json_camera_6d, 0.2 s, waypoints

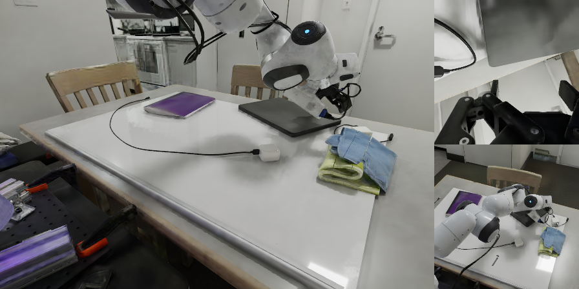R 382 -135 784, 53 33 78, -51 -61 61, 82. Camera 312, -1 -89 -46
{"arm": {"position": [0.382, -0.135, 0.784], "rotation": [-0.677, 0.719, 0.156, -0.507, -0.610, 0.609], "gripper": 0.082}}

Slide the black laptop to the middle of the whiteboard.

{"arm": {"position": [0.393, -0.113, 0.792], "rotation": [-0.666, 0.727, 0.168, -0.507, -0.606, 0.614], "gripper": 0.083}}
